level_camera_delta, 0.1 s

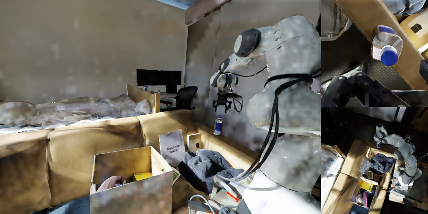R 526 308 935, 0 100 -1, -97 0 23, 76. Camera 766, 0 27 96, 100 -1 0

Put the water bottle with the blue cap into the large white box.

R500521501501500500488
